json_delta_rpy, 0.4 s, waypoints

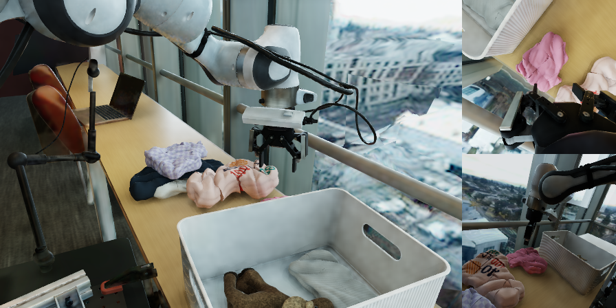R 710 269 150, 2 -1 -100, -71 71 -2, 83. Camera 295 -420 527, 35 85 -39, 92 -38 0

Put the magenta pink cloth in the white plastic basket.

{"arm": {"position": {"x": -11.7, "y": -14.7, "z": -113.7}, "rotation": {"roll": 0.2, "pitch": 1.2, "yaw": 0.0}}}
